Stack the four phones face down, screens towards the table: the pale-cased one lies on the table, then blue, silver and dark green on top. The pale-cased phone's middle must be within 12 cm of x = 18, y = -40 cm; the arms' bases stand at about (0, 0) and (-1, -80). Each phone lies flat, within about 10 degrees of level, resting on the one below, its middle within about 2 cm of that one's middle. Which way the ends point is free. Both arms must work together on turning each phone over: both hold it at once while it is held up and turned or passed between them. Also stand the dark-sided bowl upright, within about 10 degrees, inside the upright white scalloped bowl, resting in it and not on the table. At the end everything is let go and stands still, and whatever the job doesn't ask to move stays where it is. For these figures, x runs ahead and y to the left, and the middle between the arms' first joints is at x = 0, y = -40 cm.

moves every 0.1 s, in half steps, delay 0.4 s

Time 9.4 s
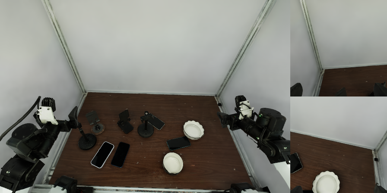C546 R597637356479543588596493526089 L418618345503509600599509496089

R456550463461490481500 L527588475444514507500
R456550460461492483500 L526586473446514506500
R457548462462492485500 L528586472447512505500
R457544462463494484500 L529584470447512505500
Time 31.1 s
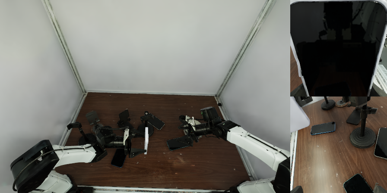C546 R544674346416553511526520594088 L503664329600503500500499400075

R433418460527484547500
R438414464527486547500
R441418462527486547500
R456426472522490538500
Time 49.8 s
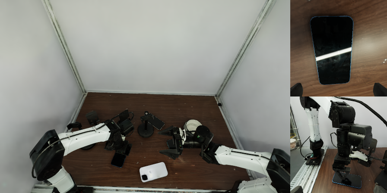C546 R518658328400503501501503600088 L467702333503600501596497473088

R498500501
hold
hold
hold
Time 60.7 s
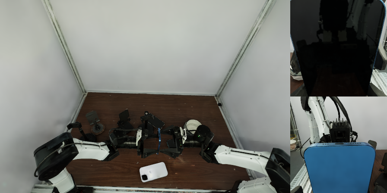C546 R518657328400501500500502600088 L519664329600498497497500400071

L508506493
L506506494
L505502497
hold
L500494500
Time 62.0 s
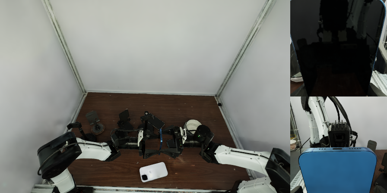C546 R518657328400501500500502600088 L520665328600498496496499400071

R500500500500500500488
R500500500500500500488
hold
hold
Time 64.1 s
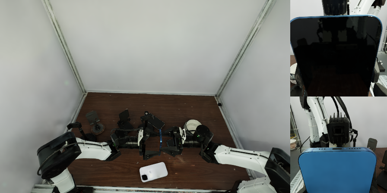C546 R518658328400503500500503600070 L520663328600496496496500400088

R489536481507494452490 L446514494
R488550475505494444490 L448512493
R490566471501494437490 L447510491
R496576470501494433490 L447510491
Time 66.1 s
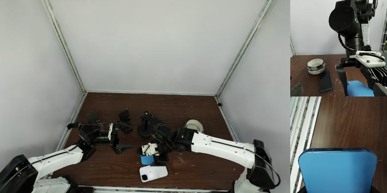C546 R508684317456590497483495598071 L487651331600494501501504400088

R551560473500498447490 L474522492489506509500
R554548478498500457490 L483524494491506508500
R547536482499502466490 L486524496491504508500
R539528484497502471490 L487522498492504507500
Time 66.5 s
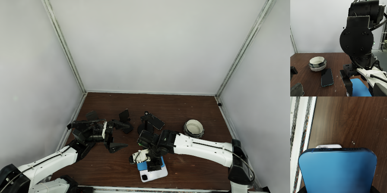C546 R505692314479598499477496597071 L481650331600496502502503400088

R534526483497502474490 L489520497492504507500
R531526482497502474490 L490518499494504506500
R531528482497500474490 L490518499494504506500
R534528478497500474490 L491514501496502505500
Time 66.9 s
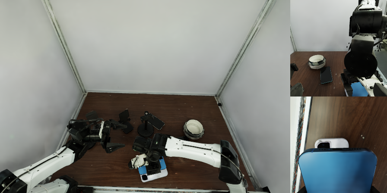C546 R507698313489599500476498597071 L479650331600498501501501400088

R536522479498500476490 L493512500
R536514482497502479490 L495512499
R536510482497502479490 L496514500
R537510484497502479490 L496516500
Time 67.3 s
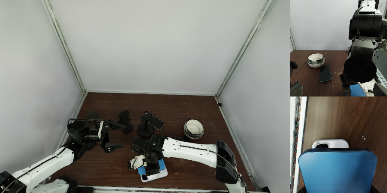C546 R507700313491600500476498597071 L478650331600499500500500400088

R537510484497502479490 L496516500
R536510482497502479490 L498514501
R534508483496502481490 L500512500
R529506486495500484490 L500508500
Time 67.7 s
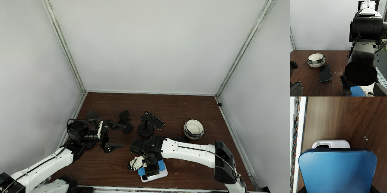C546 R507701313492600500476498597071 L477650331600499501501500400088

R525502491497500488490 L501506502
R519500496498500492490 L501504502
R511500498
R504500500
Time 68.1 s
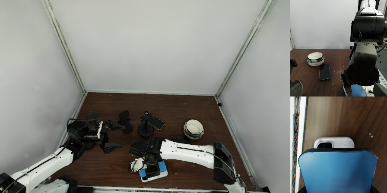C546 R509702311498600500476500597071 L477651331600500500500499400088

hold
hold
hold
R498524504
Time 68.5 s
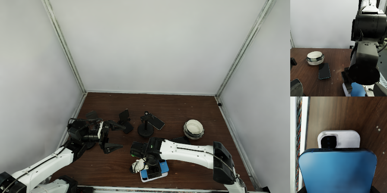C546 R511702311502600499477501597071 L477652331600500499499498400088

R499546505
R499570505
R502588503
R500578504
R494560506
R492538507
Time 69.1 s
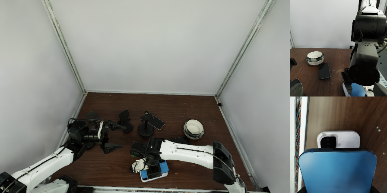C546 R511704311501600499477501597071 L477652331600500499499498400088

R494528506
R500524504
R504522502
R506520503
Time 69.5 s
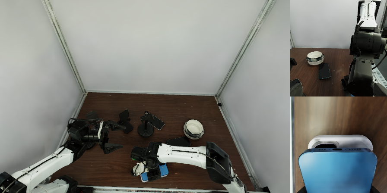C546 R512713311503600498477502597071 L477652331600500499499498400088

R506520503
R508518502
R508518502
R507516500499498498520
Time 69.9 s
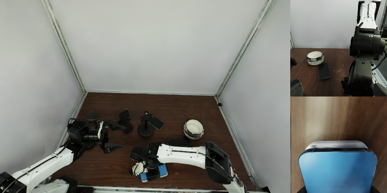C546 R510714311501600499476501597071 L477652331600500499499498400088

R503510501500498500520
R500504500500498500517
hold
hold
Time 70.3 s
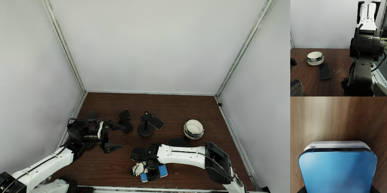C546 R511716311501600499476501597071 L477652331600500499499499400088

hold
R503468501
R504434502500502500500
R518410536501514506500
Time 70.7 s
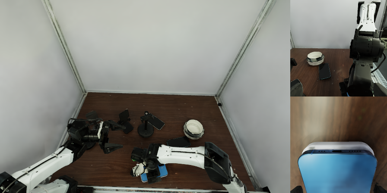C546 R511716311501600499476501597088 L477652331600500499499499400088

R525390568503526512500
R538402591504536519500
R541418599505538520500
R538442586506536522500
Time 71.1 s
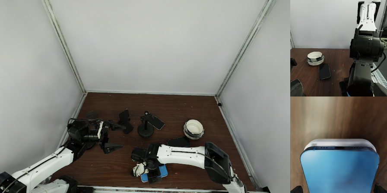C546 R512714311503600499476502597088 L477652331600500499499499400088

R542468573504534519500
R543482567501532518500
R540482574503534521500
R520474555503526521500
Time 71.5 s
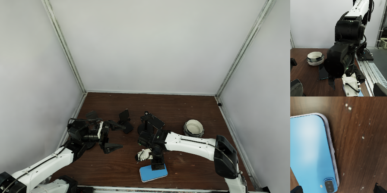C546 R518705325497600501491499600088 L477652331600500499499499400088

R522474554503524521500
R524476553503522521500
R538484559500524521500
R532480548501520518500
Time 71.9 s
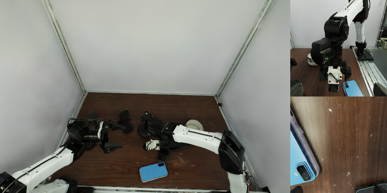C546 R529707337495600501508499600088 L477652331600500499499499400088

R532480555504520519500
R531480554504518519500
R538482559502520520500
R529478550503516517500
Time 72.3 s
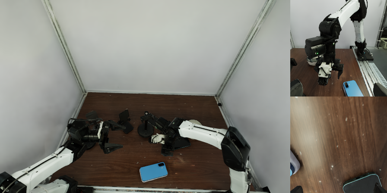C546 R536709345491600501520500598088 L477652331600500499499499400088

R520472562506518518500
R505468569506520519500
R502466584506524519500
R483458600507528521500
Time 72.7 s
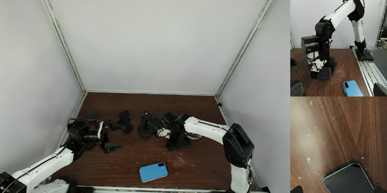C546 R544710353488599502531502595088 L477652331600500499499499400088

R466456605508530518500
R450454593506530515500
R458462559503522512500
R457462550500522512500
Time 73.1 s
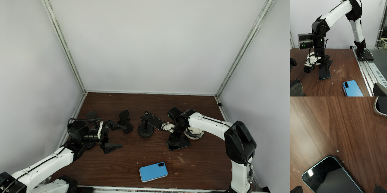C546 R547709361484599505538502593088 L477652331600500499499499400088

R459464545498524508500
R451462551501524509500
R453464547501522509500
R467480531499520505500
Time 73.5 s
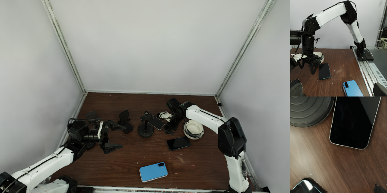C546 R541705376479597513549499587088 L477652331600500499499499400088

R471490521498516504500
R476498514499514503500
R476498511499510503500
R476494511502510503500
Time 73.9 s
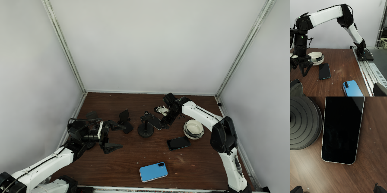C546 R536702384477596515556500583088 L477652331600500499499499400088

R474488515505508504500
R474488515505508504500
R472488516505508504500
R476488514505508504500
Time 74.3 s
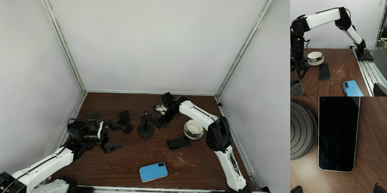C546 R534705387478596514560502580088 L477652331600500499499499400088

R480484509505506504500
R484482505504504502500
R484480505505504504500
R484480505505504504500
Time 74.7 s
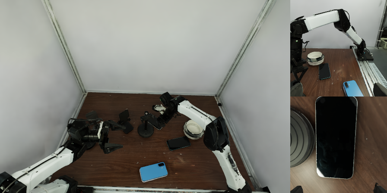C546 R532706389478596516562502578088 L477652331600500499499499400088

R485480502505502504500
R486480504
R489482504
R493486504
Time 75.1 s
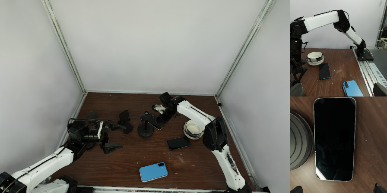C546 R531706389478596516563502577088 L477652331600500499499499400088

R499492503
hold
hold
hold
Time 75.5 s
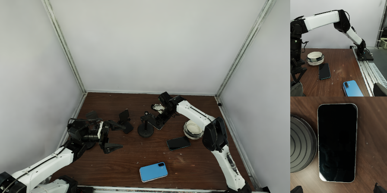C546 R529704389477596518564501577088 L477652331600500499499499400088

hold
R497516499500502500500
R495534499
R495548499
R495558496
R496548498
R494540501
R496538500
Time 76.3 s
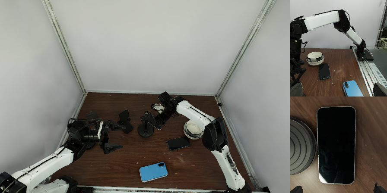C546 R529706390477596518564501577088 L477652331600500499499499400088

R497532499
R498534497
R500534496
R499534494
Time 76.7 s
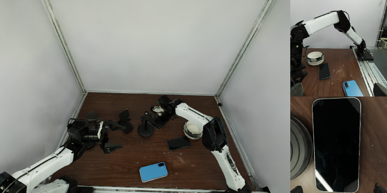C546 R529711390477596518565501576088 L477652331600500499499499400088

R500540493
R500540493
R500538493
R500536493
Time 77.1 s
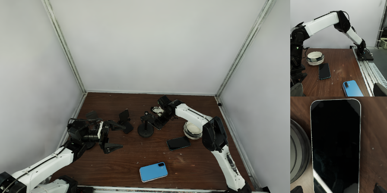C546 R529713390476595519565501576088 L477652331600500499499499400088

R500532493
R500530493
R502530492
R501530490495500496500
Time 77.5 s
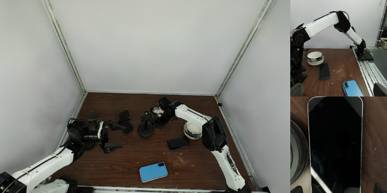C546 R529714390476595519565501576088 L477652331600500499499499400088

R501528490495500496500
R502524492
R501514495
R503504501
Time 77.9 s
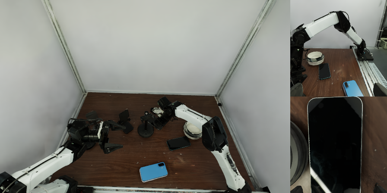C546 R529715390476595520565501576088 L477652331600500499499499400088

R502496503
R502496503
R502496503
R499496503
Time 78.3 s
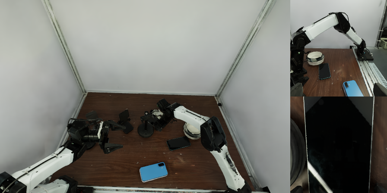C546 R529719389477596518564501576088 L477652331600500499499499400088

R501496502
R501496502
R501496502
R501496502
R501496502
R501496502
R501496502
R501496502
R499496503
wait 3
R499496503501500502469
R498496501501500502469
R498496501501500502480
R498498501500500500488
R498498501500500500488
R498496501501500502488
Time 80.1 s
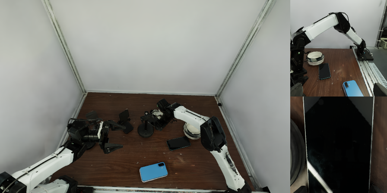C546 R529719389477596518564501576071 L477652331600500499499499400088

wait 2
R506470494
R514440488
R517430486
R523404480503498505490
R530386480506496510490
R536378479508494514490
R532398484506494515490
